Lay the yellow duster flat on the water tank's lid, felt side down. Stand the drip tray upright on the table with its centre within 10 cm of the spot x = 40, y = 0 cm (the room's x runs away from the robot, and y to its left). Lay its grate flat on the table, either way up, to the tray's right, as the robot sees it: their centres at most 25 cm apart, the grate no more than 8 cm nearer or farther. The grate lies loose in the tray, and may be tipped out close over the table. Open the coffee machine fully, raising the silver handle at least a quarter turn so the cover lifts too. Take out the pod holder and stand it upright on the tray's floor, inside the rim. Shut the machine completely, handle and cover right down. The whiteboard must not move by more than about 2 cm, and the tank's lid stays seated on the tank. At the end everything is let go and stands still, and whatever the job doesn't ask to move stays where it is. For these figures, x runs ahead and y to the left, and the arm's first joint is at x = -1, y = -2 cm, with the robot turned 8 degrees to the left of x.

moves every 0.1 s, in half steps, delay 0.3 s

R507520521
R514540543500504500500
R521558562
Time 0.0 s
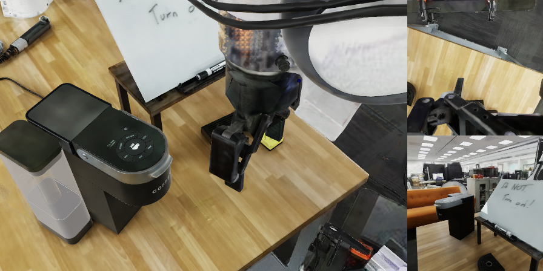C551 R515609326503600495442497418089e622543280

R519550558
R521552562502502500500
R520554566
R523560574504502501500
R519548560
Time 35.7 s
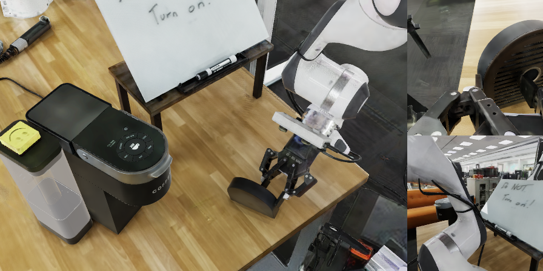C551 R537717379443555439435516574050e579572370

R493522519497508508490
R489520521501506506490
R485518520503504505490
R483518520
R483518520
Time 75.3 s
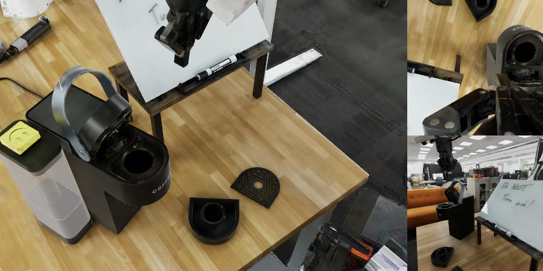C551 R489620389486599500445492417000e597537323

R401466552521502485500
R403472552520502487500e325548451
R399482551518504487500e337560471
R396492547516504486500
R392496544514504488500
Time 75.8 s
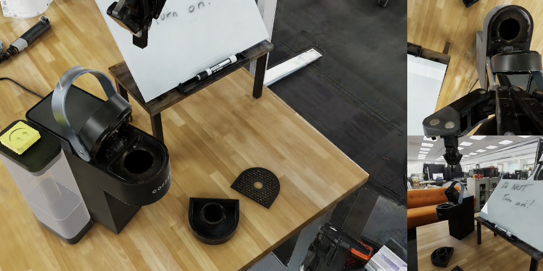C551 R472612391487599497447491416000e570537313

R419500542514502488500
R417504542514502490500
R409504539511502492500
R397502537511504492500
R417504538511504492500
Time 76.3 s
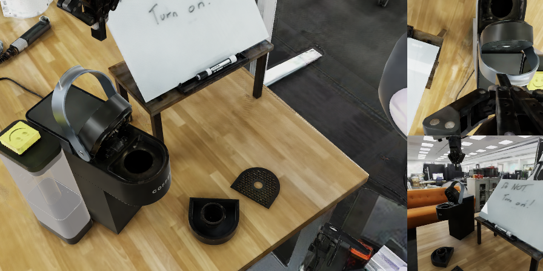C551 R456610392490599500447494415000e551545310

R411512539511504492500
R403516536509506491500
R400516535509508491500
R414542533510508489500
R428572532510508487500
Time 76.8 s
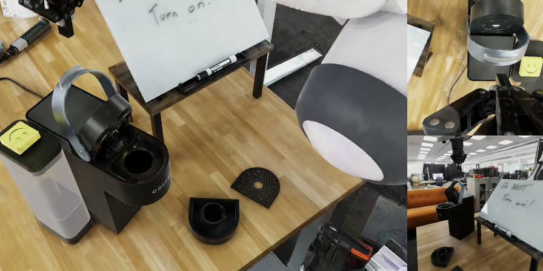C551 R443608392491600500448495414000e539554314

R453600527508506487500
R474614524506506487500
R484590524506508489500
R490588523505508493500
R495592519505508495500
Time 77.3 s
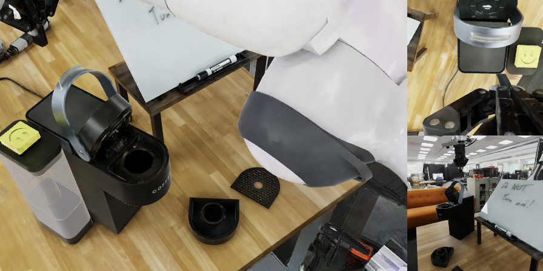C551 R433613392494600499449496414000e530565321

R493580519505508497500
R500560514506506499500e500498490
R507540509508504501500e509482481
R522516501508504501500
R538496492508504499500
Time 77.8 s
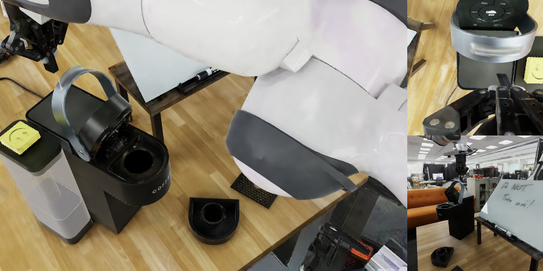C551 R433628391501600497447498415000e527568320

R549486483508504499500
R560484479508504499500
R571492474509504497500
R575500473509504497500
R581508470507504497500
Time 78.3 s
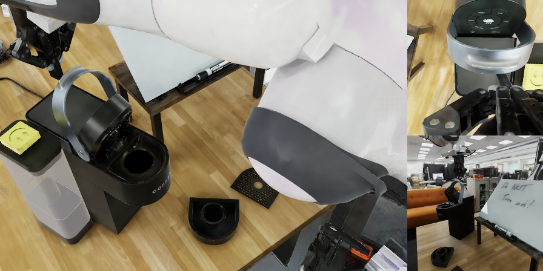C551 R437628388500600497447497415000e531563315

R584512466505504497500
R586518465505504497500
R586520465507506497500
R586526465507506497500e602436495
R586532465507506497500e607442504
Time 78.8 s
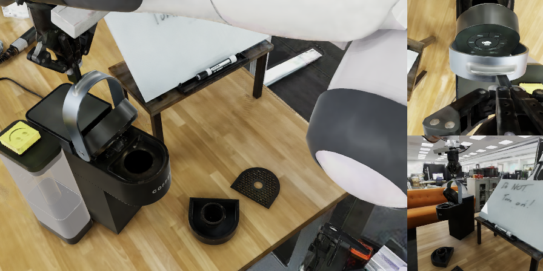C551 R447625381499600498448498415000e541551308

R584542466504506499500
R582550468506506499500
R577560471506506499500
R573566475508506499500
R566572480508506501500
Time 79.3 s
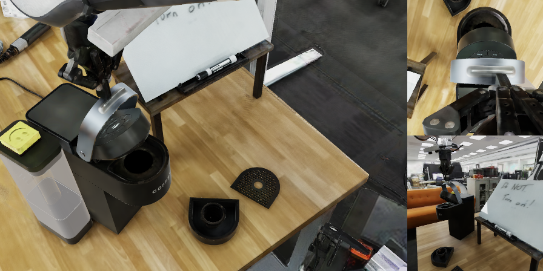C551 R460627373500600497448498415000e557541307

R557576484510506502500
R546574493512506504500
R533566499512506504500
R522554503511506506500
R508534511511506506500
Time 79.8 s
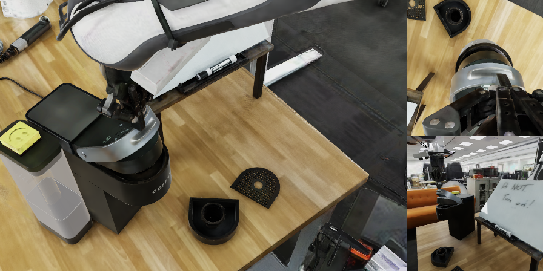C551 R474637365502600495448497415000e572536311

R500526514511506506500
R495520517512506504500
R493518521514506504500
R492518523514506504500
R492518523514506504500
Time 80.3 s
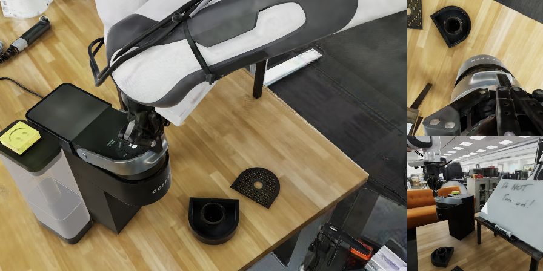C551 R479647361502600495448497415000e577536313

R492516525514506504500
R492516525514506504500
R490512527514506504500
R488508526512506504500
R488502528512506504500
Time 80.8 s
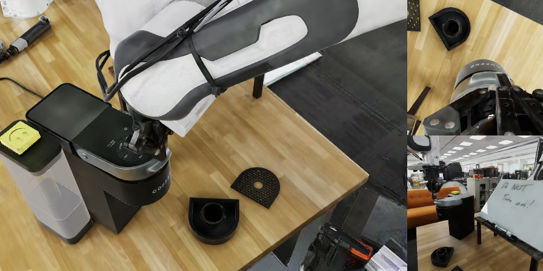C551 R481650360502600495448497415000e577536313

R485500530512506504500
R485498530514506504500
R485498530514506504500
R490500527512506502500
R493502519508504499500
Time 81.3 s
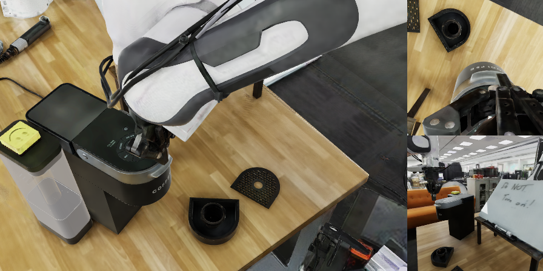C551 R481652360502600495448497415000e577536313

R496502512
R499504508
R497502506
R497500504
hold
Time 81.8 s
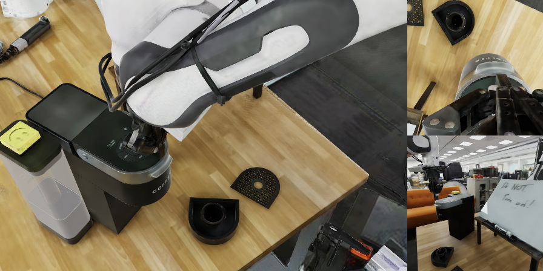C551 R480651363500600499446499416000e577536313

R497496504
R497496504
R498496502
hold
hold
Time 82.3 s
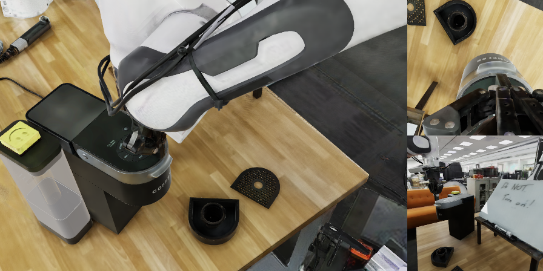C551 R479652363501600501446501416000e576536312

hold
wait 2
R511468492498500500540
R521436485498500500540
R530408478498500502540
R533388469495500503540
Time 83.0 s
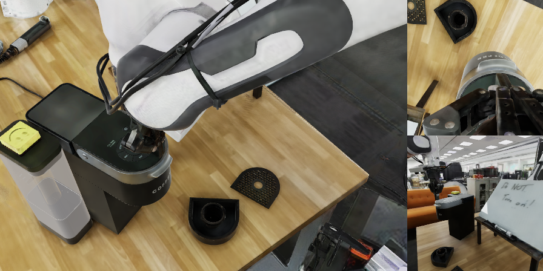C551 R479652364501600501446501416002e576536313

R529410470493500505540
R524440477493500505540
R521470485495500503540
R516488490498500502537
R512496490498500500527
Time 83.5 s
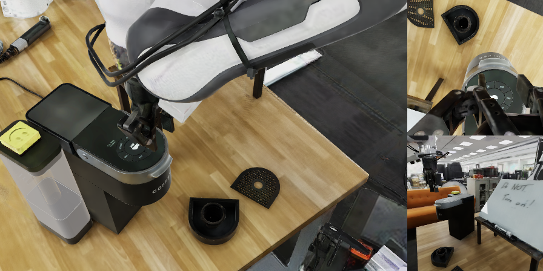C551 R482639362502600502446503416047e586535317

R512498490498500500517
R511498492498500500508
R509498493
R507498495
R505498497
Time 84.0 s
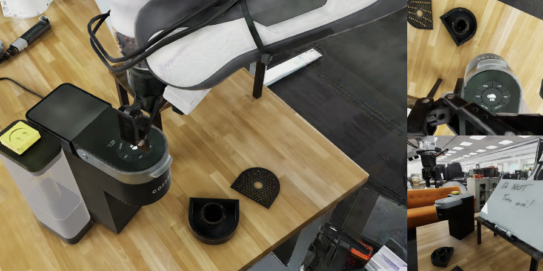C551 R483636361501600501446501416089e590535318

hold
hold
hold
hold
hold
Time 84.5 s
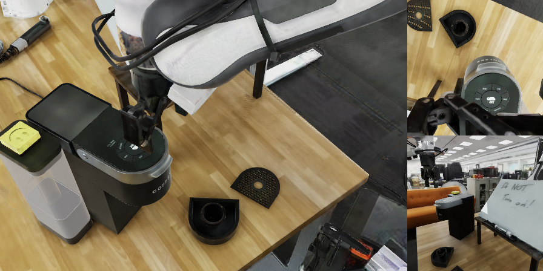C551 R484636360501600500446500416089e592536319

hold
hold
hold
hold
hold
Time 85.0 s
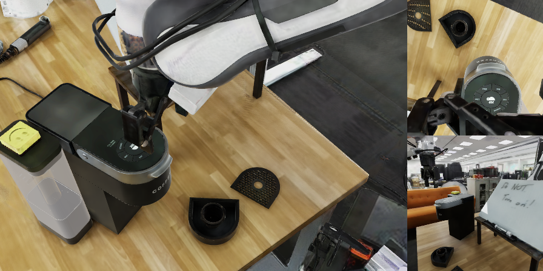C551 R484636360500600500446500416089e592536319

hold
hold
hold
hold
hold
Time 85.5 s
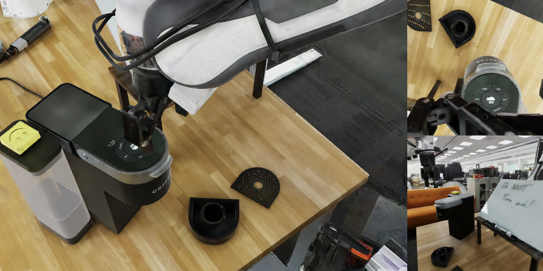C551 R484636360500600500446500416089e592536319

hold
hold
hold
hold
hold
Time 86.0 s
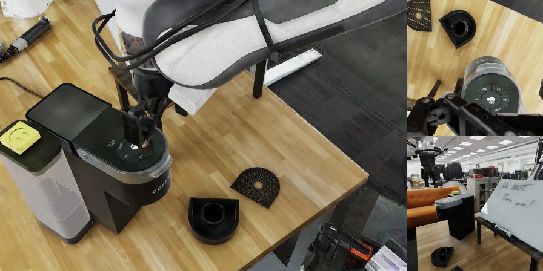C551 R484636360501600500446500416089e592536319

done
